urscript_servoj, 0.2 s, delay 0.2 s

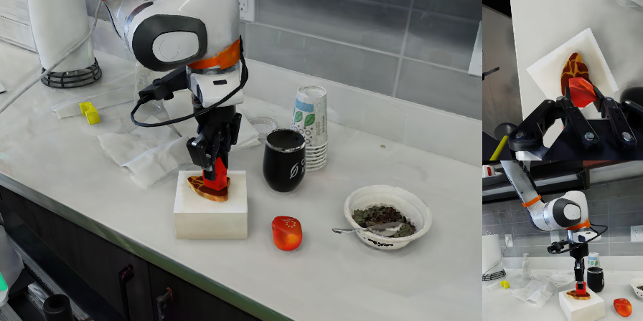R joints -23 -4 1 -151 -2 147 55, 398 -164 112, 0 0 -100, 97 24 0, 34. Camera -157 -792 687, 58 59 -55, 72 -70 1
servoj([-0.4022, -0.0713, 0.0102, -2.6283, -0.0268, 2.5592, 0.9538])
rq_move(151)

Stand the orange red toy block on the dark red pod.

servoj([-0.4034, -0.0750, 0.0156, -2.6349, -0.0315, 2.5618, 0.9597])
rq_move(255)
